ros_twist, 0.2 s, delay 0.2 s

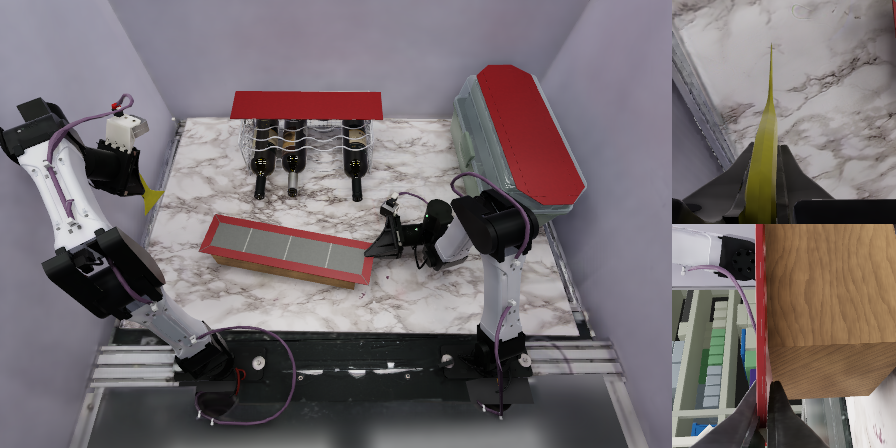R 252 -45 68, -7 100 -3, 0 -3 -100, 3. L 339 472 231, 50 -22 -84, -41 -91 0, 7. Camera -110 43 852, 49 -1 -87, -1 -100 0

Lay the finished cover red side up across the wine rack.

right_twist: {linear: {x: -0.009, y: -0.001, z: -0.009}, angular: {x: -0.02, y: 0.04, z: 0.03}}
right_gripper: {position: 0.000}
left_twist: {linear: {x: 0.001, y: 0.002, z: 0.000}, angular: {x: 0.00, y: 0.00, z: 0.00}}
left_gripper: {position: 0.000}
